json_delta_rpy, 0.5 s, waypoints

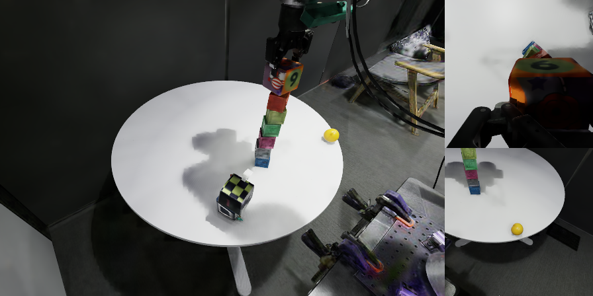R 592 -34 389, -2 -1 -100, 12 99 -1, 70. Camera 228 486 687, 55 -45 -71, -62 -78 1

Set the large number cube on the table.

{"arm": {"position": {"x": -71.8, "y": -57.8, "z": 70.0}, "rotation": {"roll": 0.5, "pitch": -1.4, "yaw": -0.4}, "grip": 0.33}}
